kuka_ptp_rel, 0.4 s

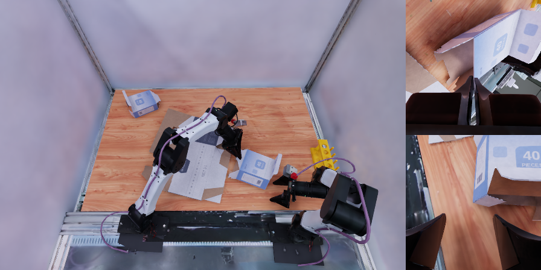R joints -25 83 28 -60 -64 -108, 161 -232 40, 20 89 -41, 94 -29 -16, 77. L joints -38 136 116 -56 43 -22, 301 -86 79, -28 -65 -71, -24 -66 71, 2. Camera -146 34 953, 53 5 -85, 6 -100 -2

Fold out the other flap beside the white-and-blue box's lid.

R: PTP_REL {A1 8.13, A2 -7.23, A3 -4.63, A4 20.99, A5 -0.71, A6 24.37}
R: GRIP(87.0)
L: PTP_REL {A1 0.00, A2 0.00, A3 0.00, A4 0.00, A5 0.00, A6 0.17}
L: GRIP(0.0)
